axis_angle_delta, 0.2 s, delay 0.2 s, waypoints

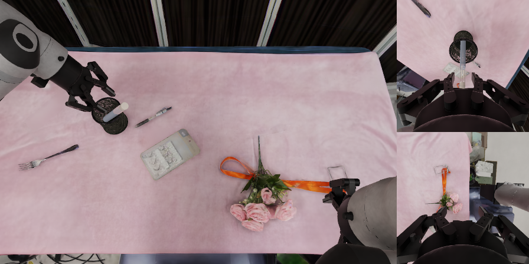R 324 -244 304, -2 -2 -100, -100 -3 2, 85. L 621 283 172, -13 -50 -86, 97 -23 -1, 45. Camera 283 -10 846, 36 4 -93, 7 -100 -2

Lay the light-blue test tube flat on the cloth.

left position: -0.4 -1.3 -2.1; rotation: -0.15 -0.20 -0.97 1.0
